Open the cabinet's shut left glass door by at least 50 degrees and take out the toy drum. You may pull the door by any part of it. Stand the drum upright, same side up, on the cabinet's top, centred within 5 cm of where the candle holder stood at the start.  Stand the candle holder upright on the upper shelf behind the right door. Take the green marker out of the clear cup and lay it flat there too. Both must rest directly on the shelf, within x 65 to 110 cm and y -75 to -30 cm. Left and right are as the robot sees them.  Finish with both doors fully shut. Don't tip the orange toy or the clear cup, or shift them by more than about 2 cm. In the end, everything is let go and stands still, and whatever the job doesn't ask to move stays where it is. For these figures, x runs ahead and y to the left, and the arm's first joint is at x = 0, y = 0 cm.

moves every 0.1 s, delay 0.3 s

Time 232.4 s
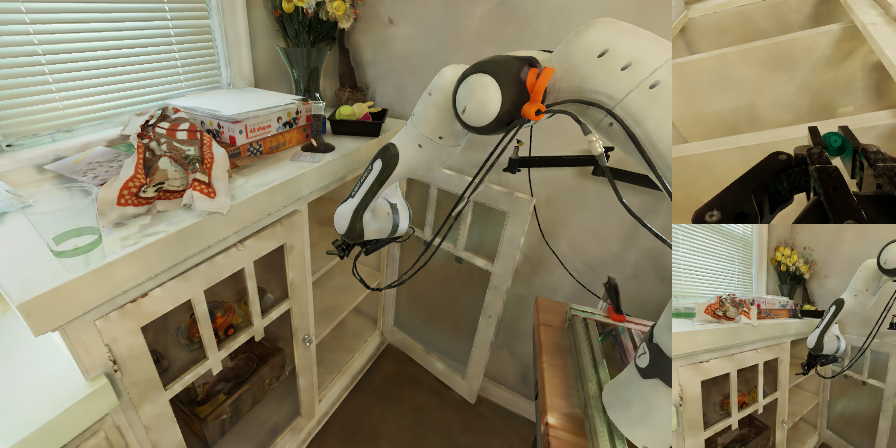C531 R504664476474592530425501434018e565528390

hold
hold
hold
R497501502501501502490
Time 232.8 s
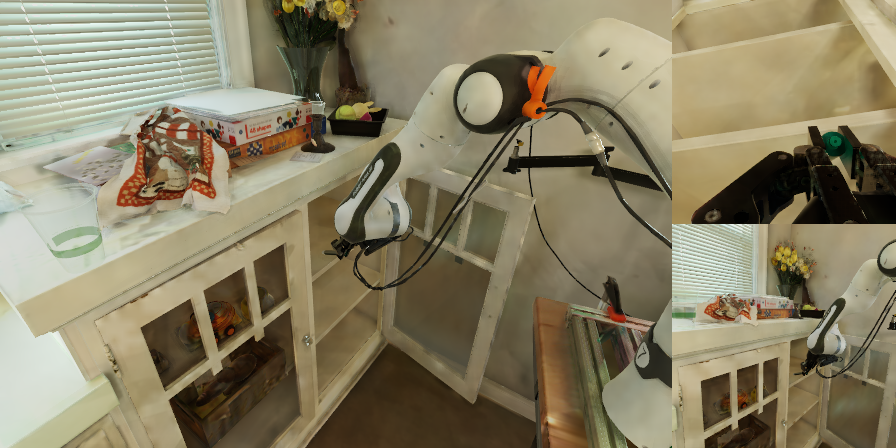C531 R503664475474592529427501432018e566528391

R493502505502500503490
R486506513506499506490
R479511520509499508490
R474517527512498510490
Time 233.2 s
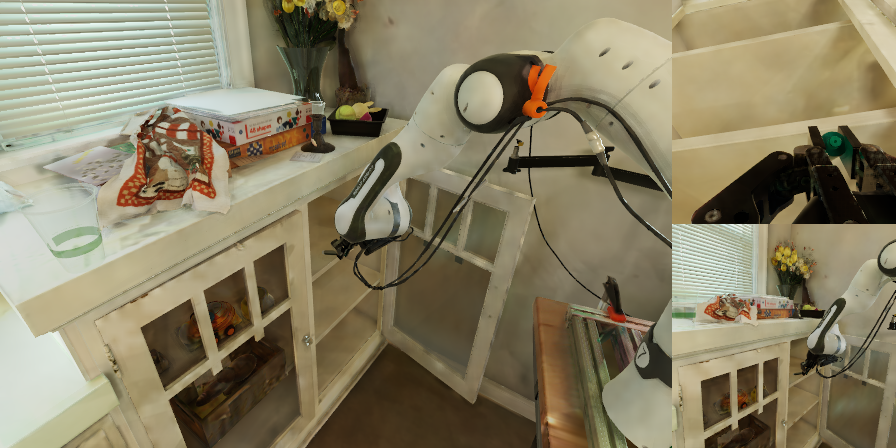C531 R503664475473592529427500432018e566529391

R470522530513497511490
R471524531514497511490
R472525531513498510490
R476524529513498509490
